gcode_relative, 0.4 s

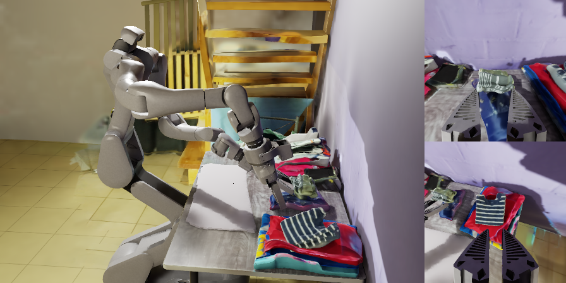R 443 -433 208, 36 19 -91, 31 -95 -8, 36. L 502 -42 81, 86 -5 -50, -5 -100 0, 88. Base. Camera 379 -1748 892, -11 93 -34, 99 12 0

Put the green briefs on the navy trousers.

T1 G91 G1 X0.0 Y0.0 Z0.0 A0.0 B0.0 C0.0 S37.6
T2 G91 G1 X-3.6 Y2.7 Z-4.7 A-0.1 B-0.1 C0.0 S120.0
